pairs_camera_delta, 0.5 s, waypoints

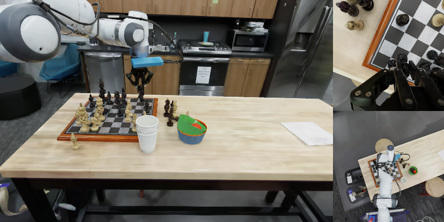R -130 -107 917, -4 87 50, -90 18 -39, 21. Camera 467, 3 -87 -49

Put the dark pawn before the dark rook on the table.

position x=-2 y=-23 z=-44 rotation rx=-0.4 ry=-1.2 rz=-0.9 grip=-21
